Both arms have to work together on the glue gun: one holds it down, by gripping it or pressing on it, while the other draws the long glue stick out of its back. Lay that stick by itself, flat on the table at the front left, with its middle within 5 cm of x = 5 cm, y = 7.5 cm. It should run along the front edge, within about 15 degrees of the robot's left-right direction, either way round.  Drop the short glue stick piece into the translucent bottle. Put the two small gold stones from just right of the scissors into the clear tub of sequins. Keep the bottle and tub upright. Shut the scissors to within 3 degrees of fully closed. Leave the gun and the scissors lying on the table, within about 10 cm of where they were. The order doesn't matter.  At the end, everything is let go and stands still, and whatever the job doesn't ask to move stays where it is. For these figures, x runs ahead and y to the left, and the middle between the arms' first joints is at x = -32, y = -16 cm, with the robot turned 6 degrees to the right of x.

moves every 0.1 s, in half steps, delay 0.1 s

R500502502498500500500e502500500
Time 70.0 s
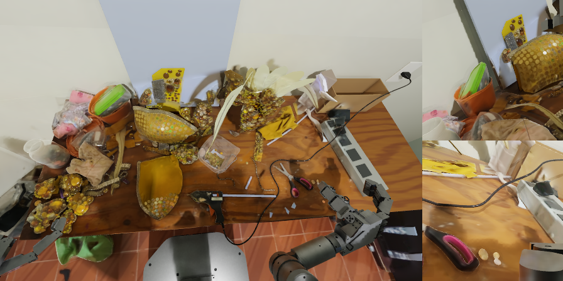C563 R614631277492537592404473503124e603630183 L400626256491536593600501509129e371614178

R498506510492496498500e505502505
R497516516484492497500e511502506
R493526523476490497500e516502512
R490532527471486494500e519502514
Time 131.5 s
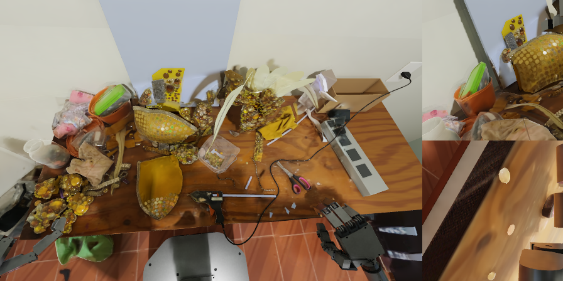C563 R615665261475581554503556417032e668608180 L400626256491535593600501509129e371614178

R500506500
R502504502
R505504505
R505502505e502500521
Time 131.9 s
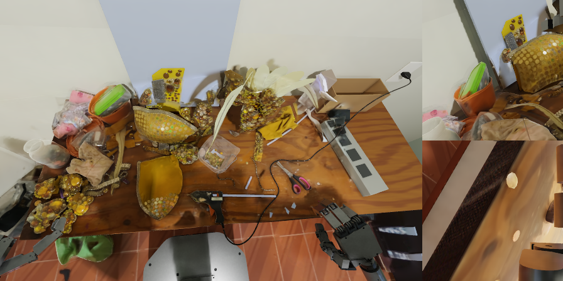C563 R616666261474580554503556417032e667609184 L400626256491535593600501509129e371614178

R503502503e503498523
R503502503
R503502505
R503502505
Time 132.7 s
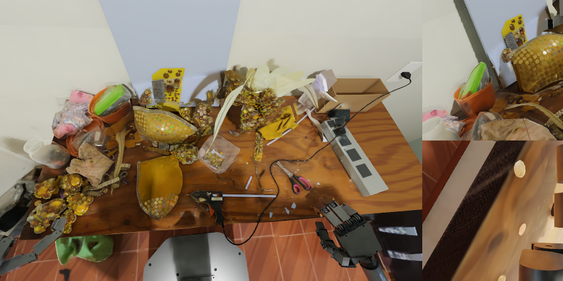C563 R617667262473580553503556417032e667609187 L400626256491535593600501509129e371614178

R503500505
R503502503
R503502503
hold
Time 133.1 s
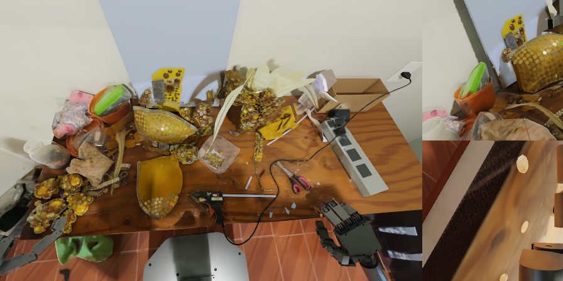C563 R618668263474580554503556417032e667609190 L400626256491535593600501509129e371614178

hold
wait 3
R503502503
R505504503
R506502501
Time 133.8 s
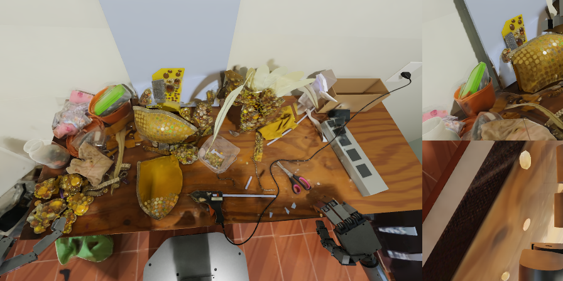C563 R618668264474580554503556417032e667610190 L400626256491535593600501509129e371614178

R506502501
R505502503
R505502503e499500514
R504502501e499500514
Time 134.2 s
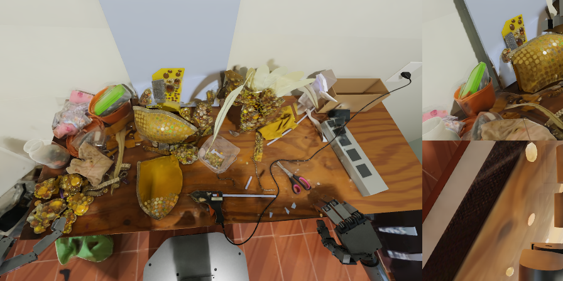C563 R619669264473580554503556417032e666610191 L400626256491535593600501509129e371614178

R504500501
R506500501
R505502503
R503502503
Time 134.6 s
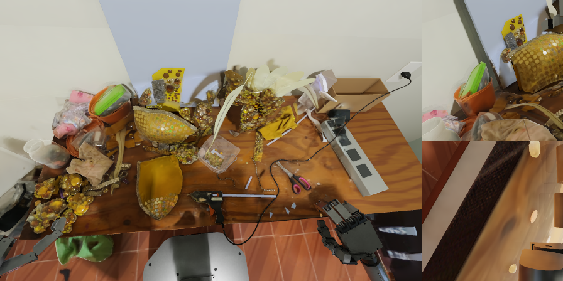C563 R620669264474580554503556417032e666610192 L400626256491535593600501509129e371614178

R504502501
R504502501
R504502501
R504502501
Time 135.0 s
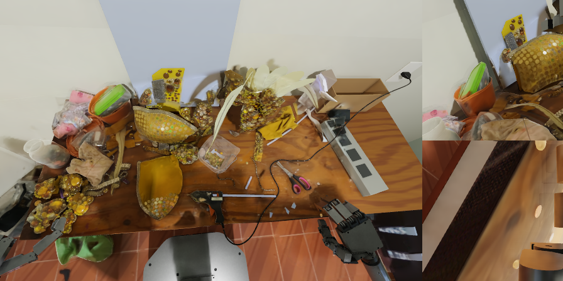C563 R621669264474580554503556417032e666610192 L400626256491535593600501509129e371614178

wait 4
R502500500
R502498502
hold
hold
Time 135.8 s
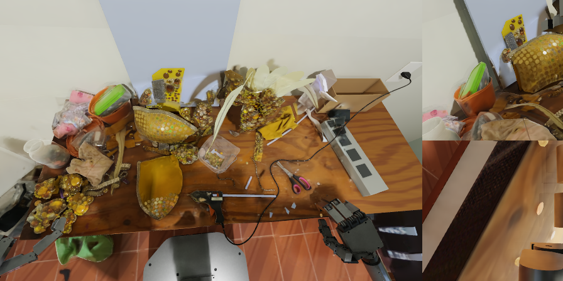C563 R621669265473580554503556417032e666610192 L400626256491535593600501509129e371614178

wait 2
R500500500500498500495
R500500500500498500495
R500500500500500500493
R500500500500500500493
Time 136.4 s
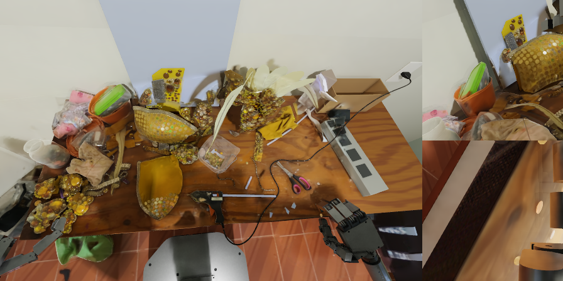C563 R622669265473580554503556417024e666610193 L400626256491535593600501509129e371614178

R500500500500500500493
R500500500500500500493
R500500500500500500494
R500500500500500500495
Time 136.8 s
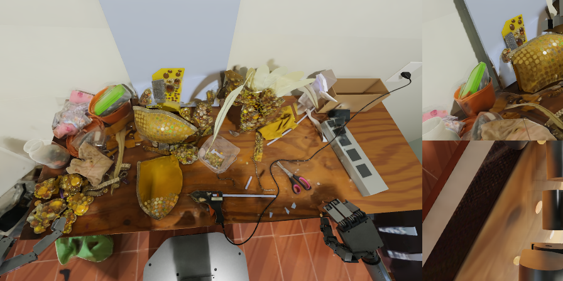C563 R622669265473580554503556417010e666610193 L400626256491535593600501509129e371614178

R500500500500500500495
hold
hold
hold
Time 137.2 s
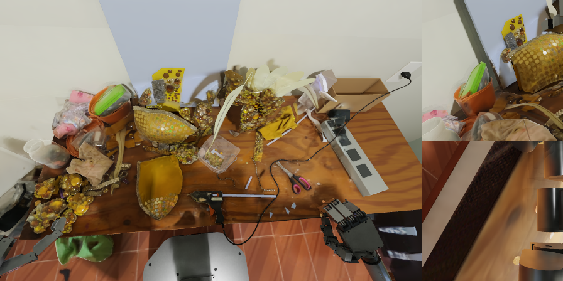C563 R622669265473580554503556417001e666610193 L400626256491535593600501509129e371614178

R500500500500500500496
hold
hold
hold
hold
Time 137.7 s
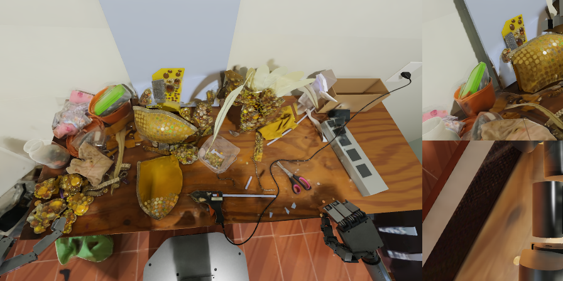C563 R622669265473580554503556417000e666610193 L400626256491535593600501509129e371614178

R500490500500500500507
R500478502
R500480502
R491486504
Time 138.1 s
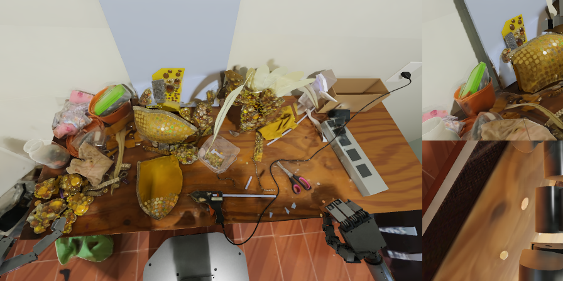C563 R621665265473580554503557418000e668608193 L400626256491535593600501509129e371614178

R480486506
R478486506
R478486506
R476486507
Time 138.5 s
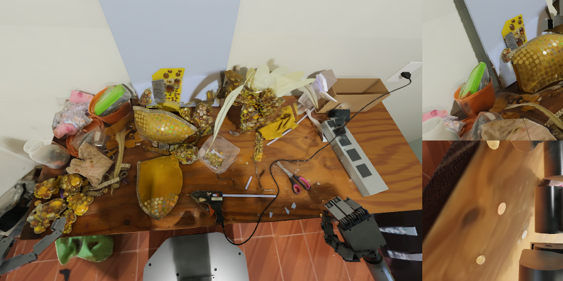C563 R617662267473580554503557418000e671606193 L400626256491535593600501509129e371614178

R476486507
R476486505
R485490503
R494496501
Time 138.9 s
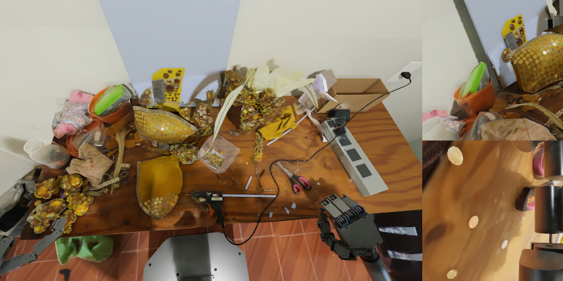C563 R613660268473580554503557418000e672605193 L400626256491535593600501509129e371614178

R500500502
hold
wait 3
R505504489500500500534
R509508479500500500534
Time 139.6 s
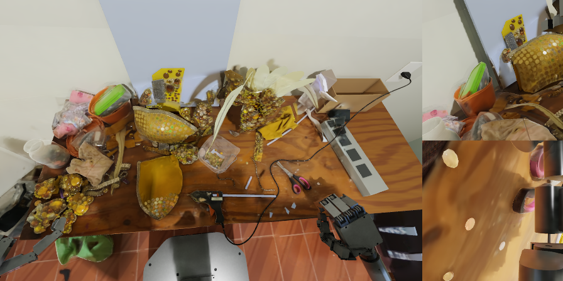C563 R613660267474580554503557418017e672604193 L400626256491535593600501509129e371614178

R509508477500500500516
R511508480
R509508479
R508506483
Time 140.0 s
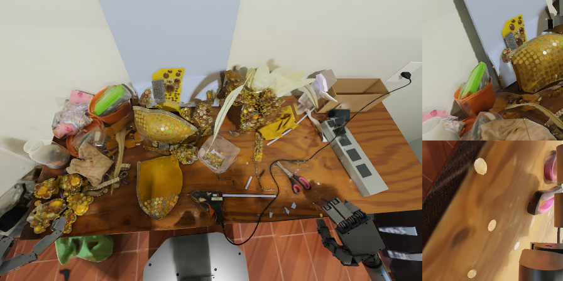C563 R615662263474580554503556418032e672605191 L400626256491535593600501509129e371614178

R507506485
R505504487e497504485
R502508492e493508486
R500512498
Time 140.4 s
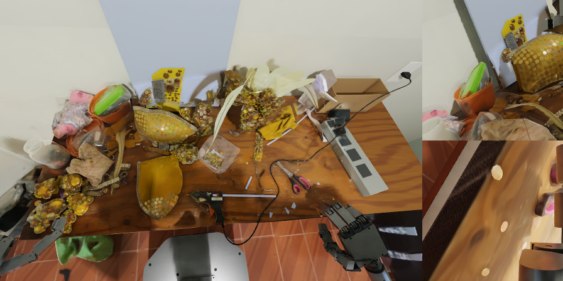C563 R616663261473580554503557418032e671605190 L400626256491535593600501509129e371614178

R500512500
R500510500
R500508500
R500506500
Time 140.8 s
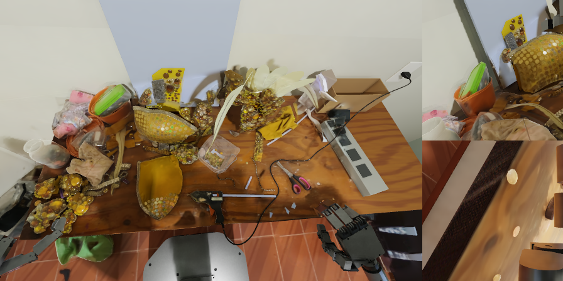C563 R617666260474580554503556417032e669607189 L400626256491535593600501509129e371614178

R502504502
R503502505
R505502505
R505502505
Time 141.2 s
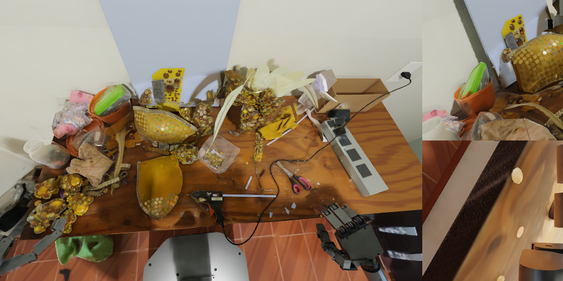C563 R617666261474580553504556417032e669608189 L400626256491535593600501509129e371614178

R503502505
R502502502
R502502502
R503502503
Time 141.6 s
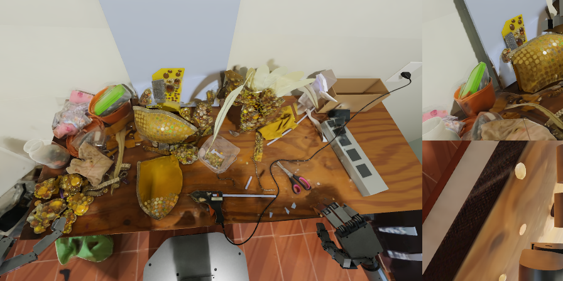C563 R617667261474580553504556417032e668608190 L400626256491535593600501509129e371614178

R503502503
R503502505
R503502505
R503502503
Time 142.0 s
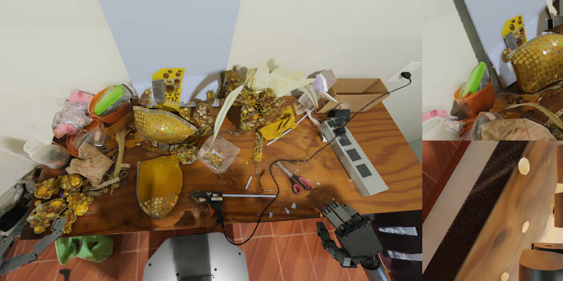C563 R618667262473580553504556417032e668609190 L400626256491535593600501509129e371614178

R503500503
R502500502
R502502502
hold
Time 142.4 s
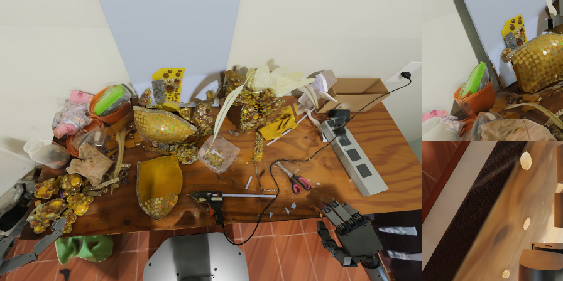C563 R619668263473580553504556417032e667609190 L400626256491535593600501509129e371614178

hold
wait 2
R503502503
R505502503
R503502503
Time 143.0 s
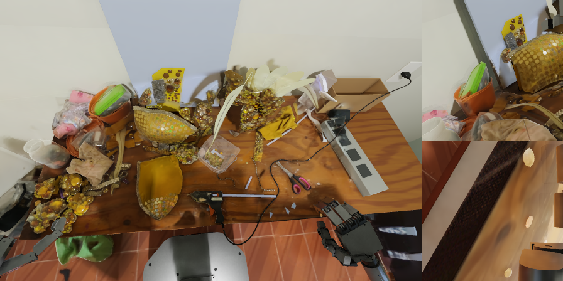C563 R619668263473580554504556417032e667609191 L400626256491535593600501509129e371614178

R503502503
R503502503
R503502503
R503502503
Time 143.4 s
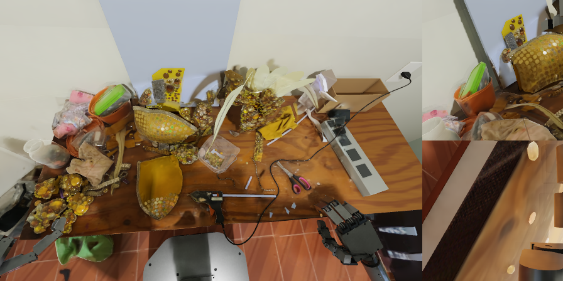C563 R620668264473580554504556417032e667610191 L400626256491535593600501509129e371614178

R505502503
R504502501
R504502501
R503502503
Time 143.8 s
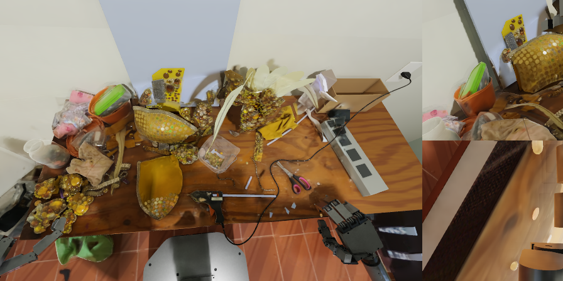C563 R621669264473580553504556417032e666610191 L400626256491535593600501509129e371614178

R503502503
R503502503
R503502503
hold
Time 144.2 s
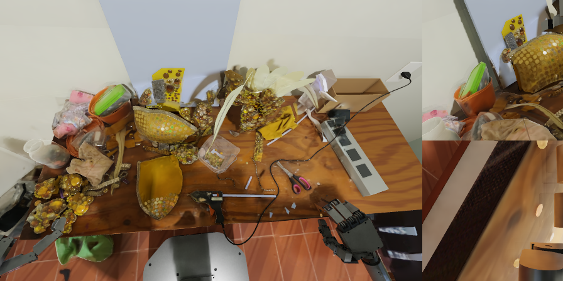C563 R621669265473580554504556417032e666610192 L400626256491535593600501509129e371614178

hold
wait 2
R500500500500500500495
R500500500500500500495
R500500500500500500493
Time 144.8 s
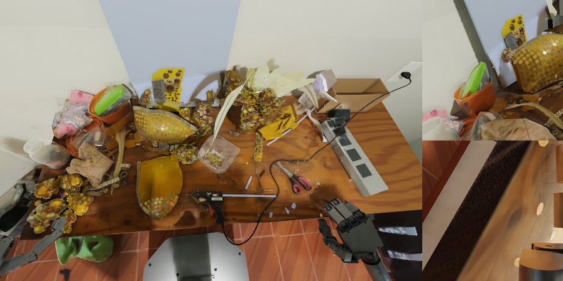C563 R621669265474580554504556417025e666611192 L400626256491535593600501509129e371614178

R500500500500500500493
R500500500500500500493
R500500500500500500493
R500500500500500500493
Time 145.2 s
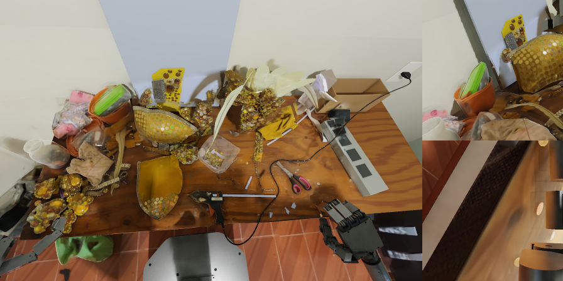C563 R621669265474580554504556417011e666611192 L400626256491535593600501509129e371614178

R500500500500500500495
R500500500500500500495
hold
hold
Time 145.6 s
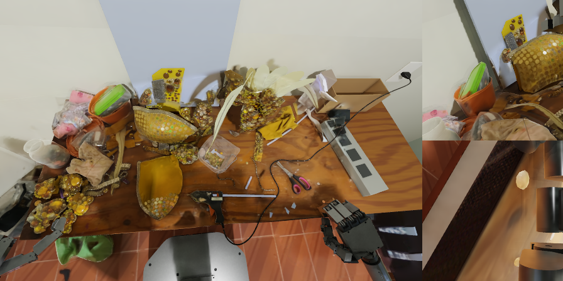C563 R621669265473580554504556417000e666610192 L400626256491535593600501509129e371614178

hold
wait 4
R500488500
R500476502
R502480502
